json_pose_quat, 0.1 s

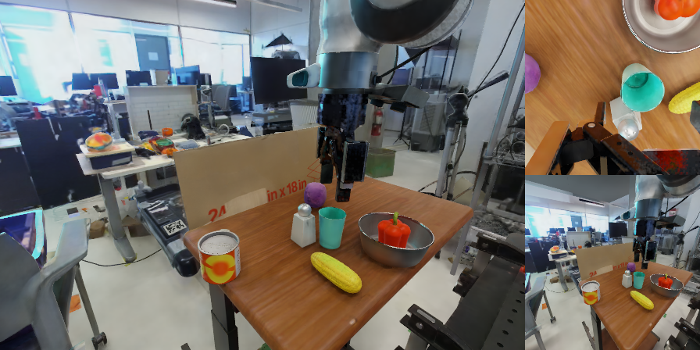R 536 87 111, 0 1 -100, -87 50 0, 78. Camera 266 426 293, 77 -54 -34, -57 -82 -1
{"arm": {"position": [0.536, 0.087, 0.111], "rotation": [0.004, -0.502, 0.865, 0.003], "gripper": 0.078}}

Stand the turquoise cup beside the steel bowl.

{"arm": {"position": [0.534, 0.086, 0.107], "rotation": [0.004, -0.500, 0.866, 0.001], "gripper": 0.079}}
